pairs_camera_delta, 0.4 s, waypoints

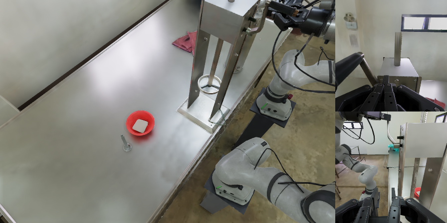R 496 -414 917, -61 78 -14, -77 -54 34, 30. L 322 -321 670, -78 -43 46, 61 -68 40, 0. Camera 1198, -1 -52 -85

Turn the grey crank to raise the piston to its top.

R: rotation rx=+0.0 ry=-0.1 rz=+0.0 grip=+1 | L: position x=-28 y=+47 z=+14 rotation rx=-0.7 ry=+0.6 rz=-0.2
